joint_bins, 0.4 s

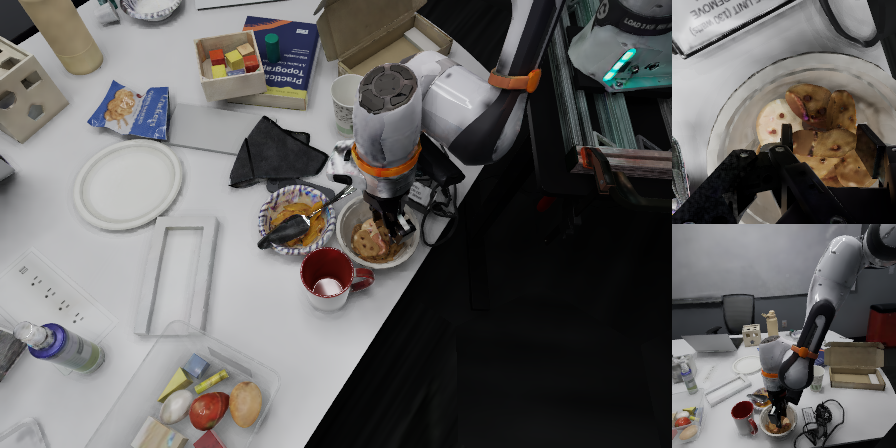R joints 24 42 16 -117 -13 154 12, 414 376 56, -11 2 -99, -56 82 8, 50. Camera 479 749 785, 3 -45 -89, -100 -9 1

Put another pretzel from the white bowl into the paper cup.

129 127 128 128 129 127 128 146
